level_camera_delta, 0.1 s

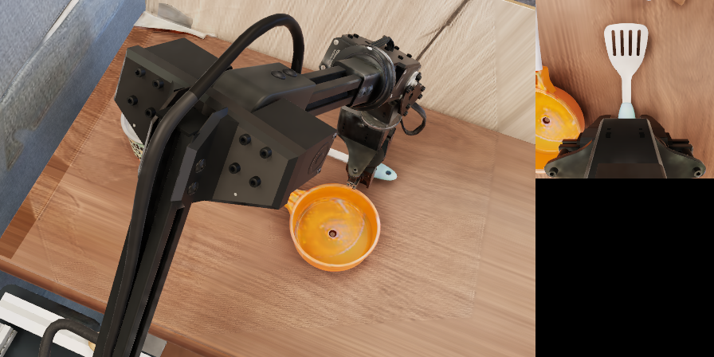R 104 617 333, -1 100 -1, 47 2 88, 32. Camera 633, 0 89 45, 100 0 0

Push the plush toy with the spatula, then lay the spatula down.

R504461501501500499510
